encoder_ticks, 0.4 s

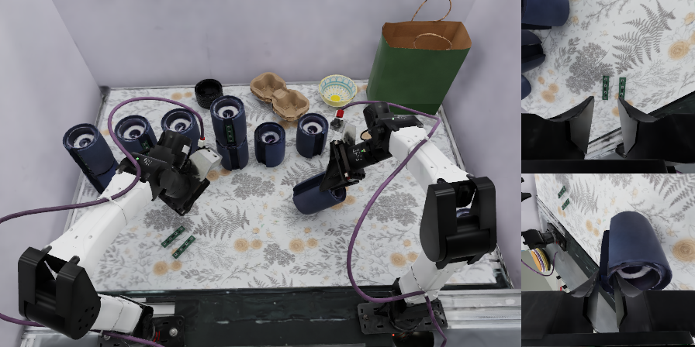R joints 5 95 73 -55 -48 -4, 289 -154 150, 8 74 -66, 30 -65 -70, 18. L joints -24 81 67 -54 1 21, 271 194 141, 35 -18 -92, -68 -72 -12, 34. Camera -178 11 952, 54 -1 -84, -6 -100 -3
2107,3133,2874,1426,1503,2001,18,1773,2965,2808,1439,2060,2284,34

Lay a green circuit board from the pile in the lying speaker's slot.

2157,3077,2806,1624,1404,2155,0,1832,2971,2696,1504,2097,2368,35
